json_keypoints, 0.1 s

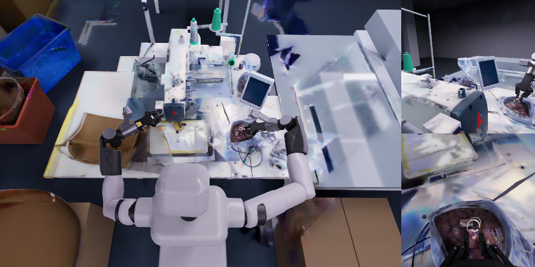R 497 -296 84, 23 66 -72, 94 -33 0, 15. L 496 173 231, 58 -81 -9, -81 -58 0, 19. Camera -109 -28 1208, 45 -1 -89, 1 -100 1
{"right": {"points": [469.5, -375.0, 169.6, 480.7, -290.1, 83.8, 513.4, -301.6, 83.7]}, "left": {"points": [426.9, 270.5, 242.3, 480.4, 161.9, 231.5, 512.0, 184.4, 231.5]}}

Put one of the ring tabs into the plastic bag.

{"right": {"points": [470.2, -376.7, 158.4, 488.5, -295.0, 71.8, 507.3, -301.7, 71.7]}, "left": {"points": [427.0, 270.4, 242.3, 479.9, 161.5, 231.5, 512.5, 184.6, 231.5]}}
